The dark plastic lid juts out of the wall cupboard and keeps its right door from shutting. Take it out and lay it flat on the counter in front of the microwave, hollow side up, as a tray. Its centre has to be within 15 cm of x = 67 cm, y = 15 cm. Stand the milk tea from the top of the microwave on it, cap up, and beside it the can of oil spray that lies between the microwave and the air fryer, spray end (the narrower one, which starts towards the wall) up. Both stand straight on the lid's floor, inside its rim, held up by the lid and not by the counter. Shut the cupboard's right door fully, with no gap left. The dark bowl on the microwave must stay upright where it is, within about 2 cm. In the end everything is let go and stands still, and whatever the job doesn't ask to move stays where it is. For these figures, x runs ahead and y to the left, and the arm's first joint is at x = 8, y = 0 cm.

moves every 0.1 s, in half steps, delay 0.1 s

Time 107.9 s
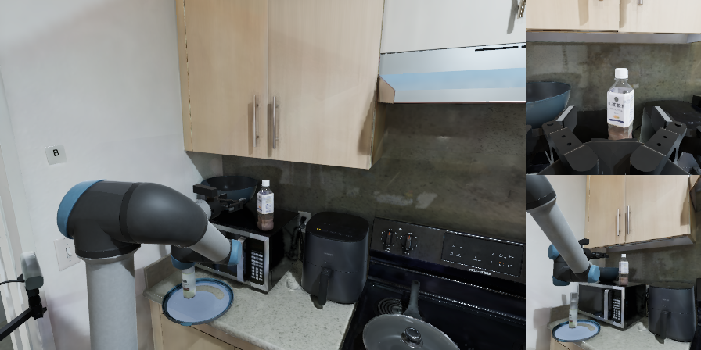C514 R476585511558500581581500442085

R497498495
hold
hold
hold
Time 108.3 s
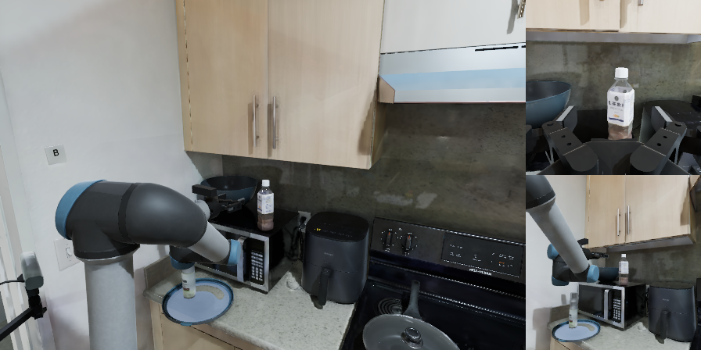C514 R475585510558500581581500442085

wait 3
R510502514502502500500
R533506544502510500500
R567514584502522500500
R605530627500534500500
R634550658500544500500
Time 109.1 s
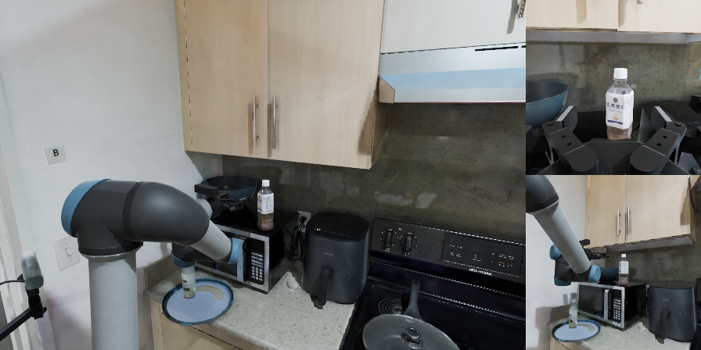C514 R478585515561500579579500439085

R650574671500550500500
R653592665500552500500
R639600642500548500500
R610588607500538500500
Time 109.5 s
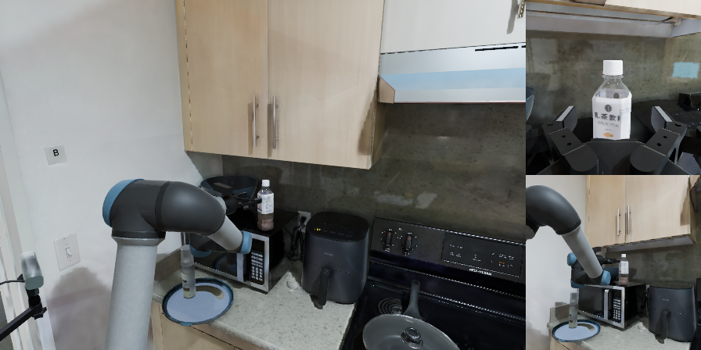C514 R495592534575500566566500425085

R576566569500526500500
R546542540500514500500
R525524520500508500500
R514514510
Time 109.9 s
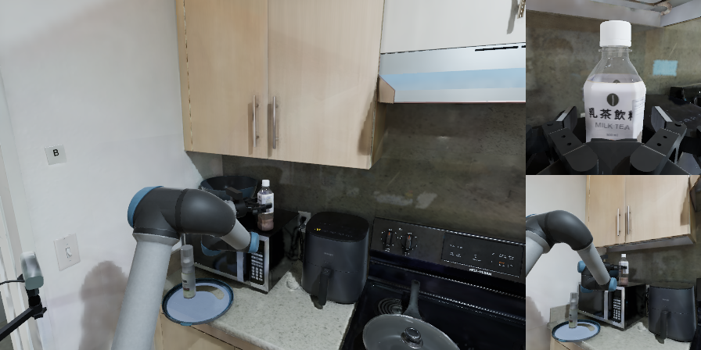C514 R505600544583500556556500417085

R507510505
R505506505
R504506503
R504502503
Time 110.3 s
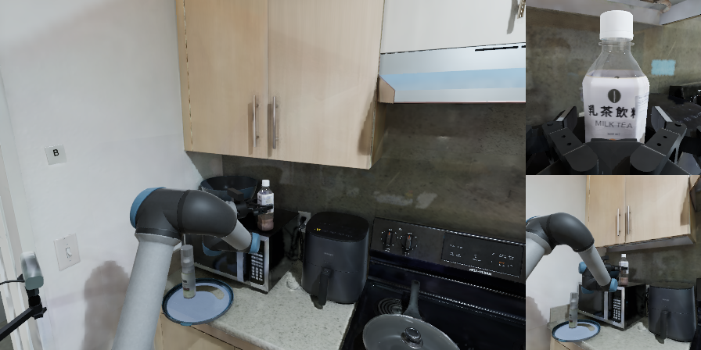C514 R506601545583500555555500417085

hold
hold
hold
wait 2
R498500500500500500460
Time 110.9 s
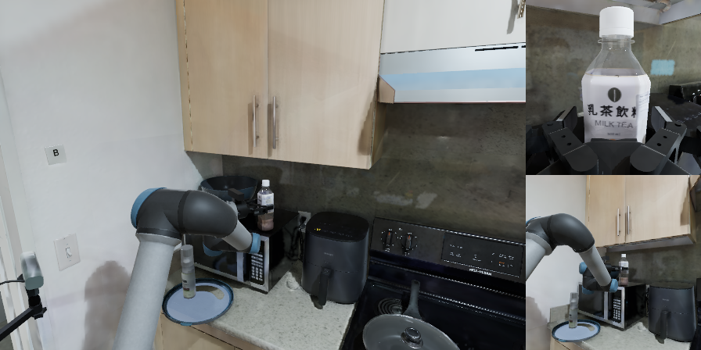C514 R507602545584500555555500416085

R498500500500500500460
R498500500500500500460
hold
R498500500500500500460
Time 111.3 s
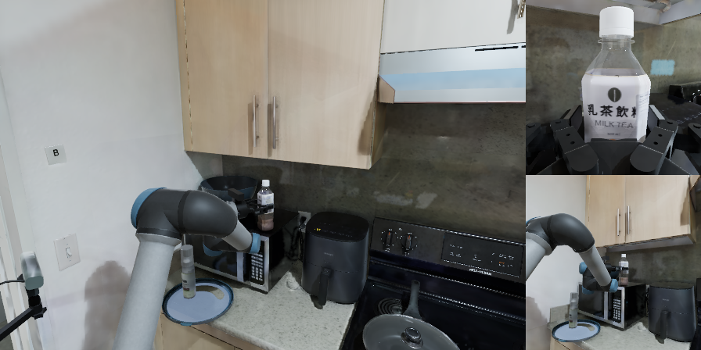C514 R507602545584500555555500416066

R498500500500500500460
R498500500500500500460
R498500500500500500460
R498500500500500500460
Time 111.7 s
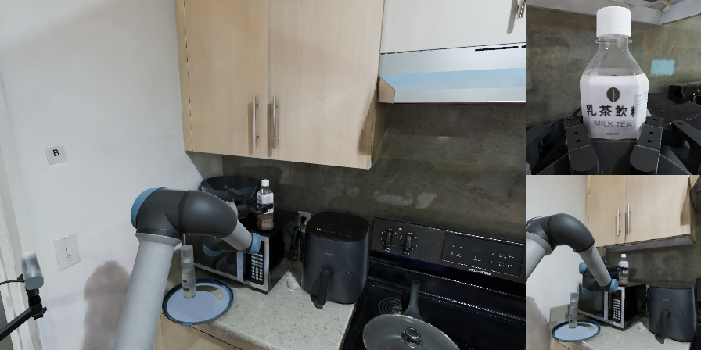C514 R506602545584500555555500416053

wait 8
R493496493500496500490
R470486475500488500490
R436472445500476500490
R397462410500464500490
R365456374500454500490
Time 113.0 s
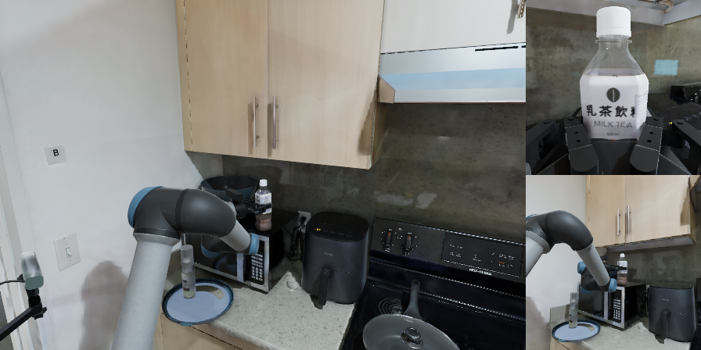C514 R503601542581500558558500419053

R343458346500446500490
R337468333500446500490
R350478338500450500490
R380488367500460500490
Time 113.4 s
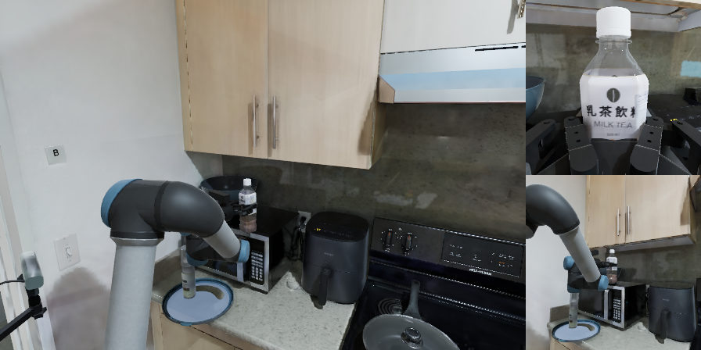C514 R486596526568500574574500432053

R418494407502472500490
R451496443502484500490
R475496469502492500490
R488496486
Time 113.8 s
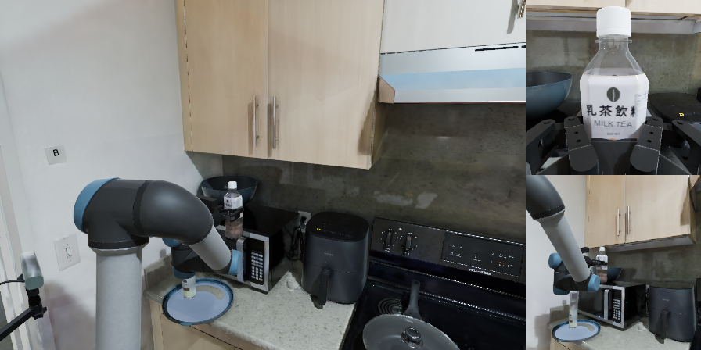C514 R474595513557500582582500443053

R493496493
R497496495
R498498498
hold
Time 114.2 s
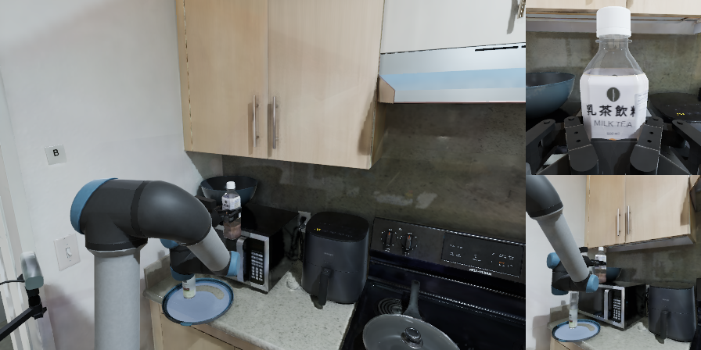C514 R473595512556500583583500444053

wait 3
R499510506500498500490
R491538519500494500490
R480580535498488500490
R467632551498482500490
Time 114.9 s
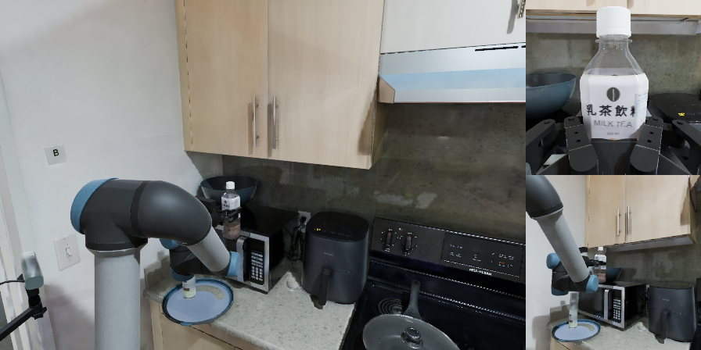C514 R473596512555500583583500445053

R454684559498474500490
R440726557498468500490
R426756543498464500490
R441704527498472500490
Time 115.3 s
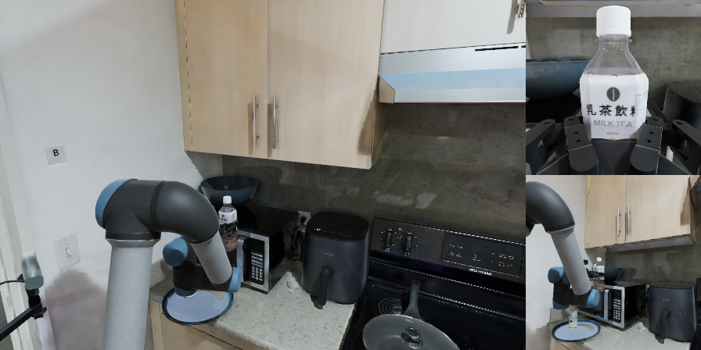C514 R468615519547500588588500453053

R434712507498470500490
R429712488498470500490
R424716471498468500490
R422708459498470500490
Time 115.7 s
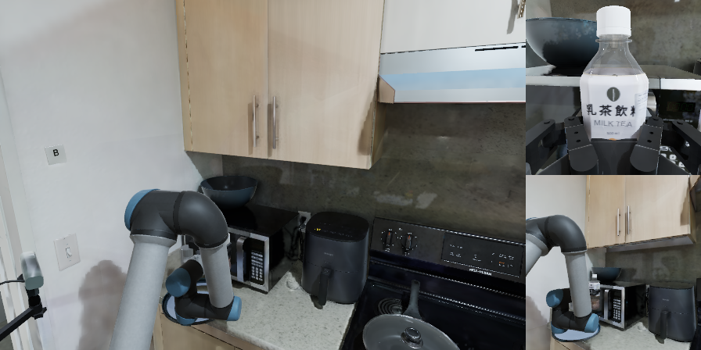C514 R460640521535500594594500465053

R429680452498472500490
R444638456500480500490
R463592468500486500490
R479556480500492500490
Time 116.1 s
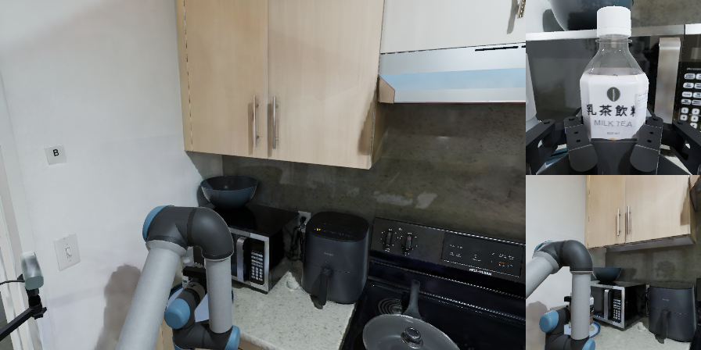C514 R451662516524500597597500476053

R488532488
R495520495
R496514497
R498510498
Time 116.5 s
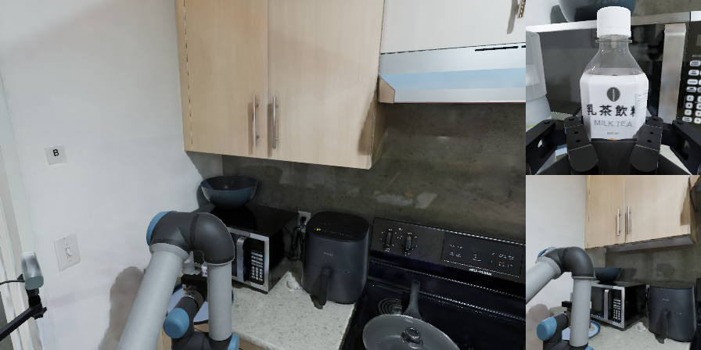C514 R449666515522499598598500478053

R500508500
R500504500
hold
hold
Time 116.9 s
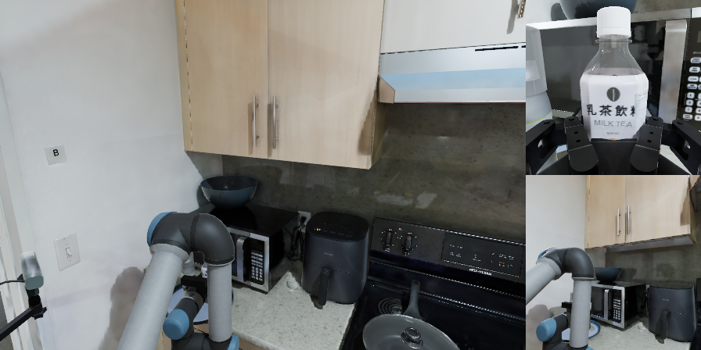C514 R449667514522500598598500478053

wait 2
R500502500
R500504500
R500506500
R500508500
R500508500
R500508500
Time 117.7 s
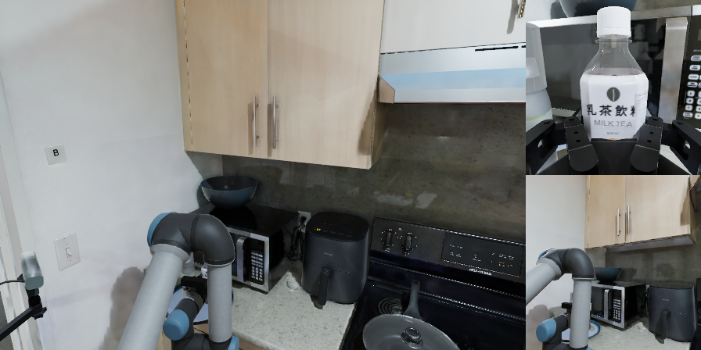C514 R449668514522500598598500478053

R500506500
R502506502
R502504502
R502506502
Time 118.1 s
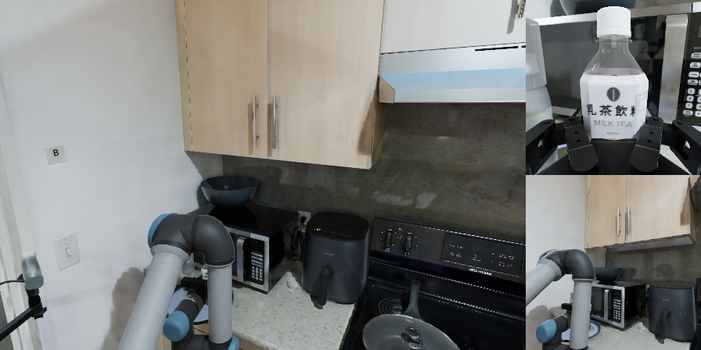C514 R449669514522500598598500478053

R500506502
R500506500
R500506500
R500506500
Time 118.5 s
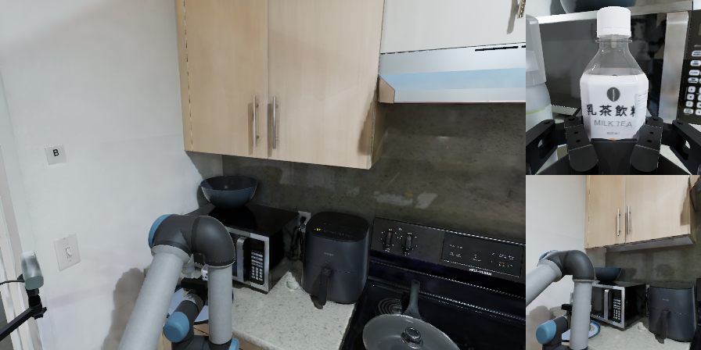C514 R449670514522500598598500478053

R502504500
R502502500500500500533
R502500502500500500533
R502500502500500500533
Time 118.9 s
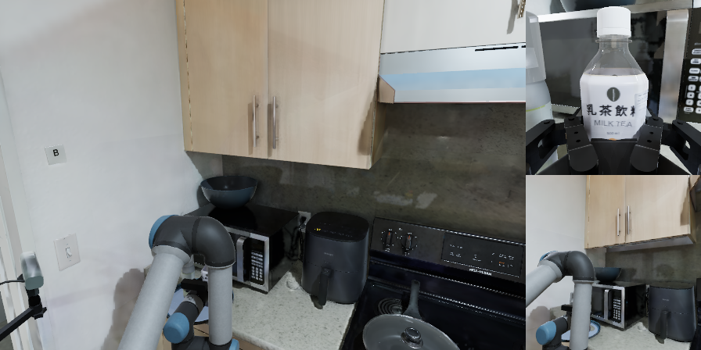C514 R449671514522500598598500478053

R502500502500500500533
R502498500500500500530
R502498500500500500514
hold
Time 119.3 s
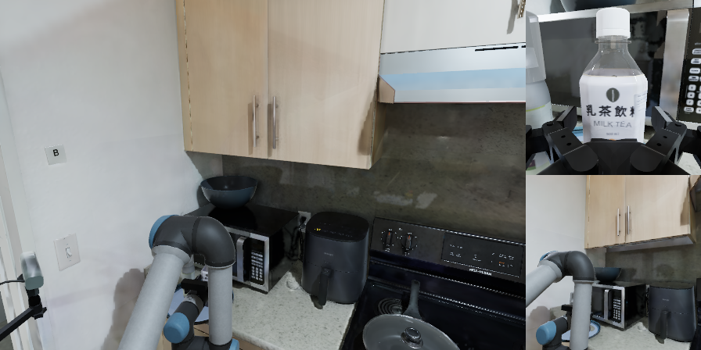C514 R449671514521500598598500479085

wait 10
R493492479
R481468428
R471442378
R469434365
R475446391
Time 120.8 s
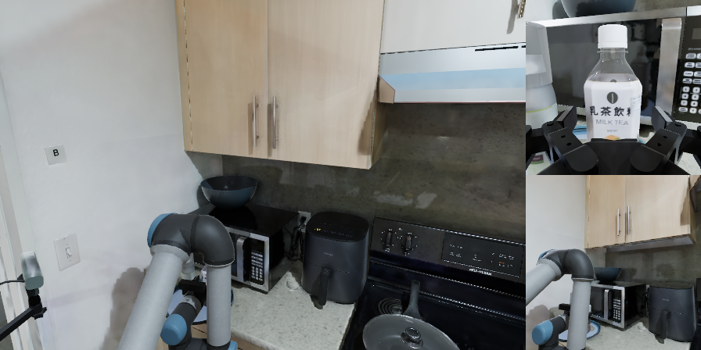C514 R448668508521501598598500479085

R484462426
R490478460
R495490479
R498494489
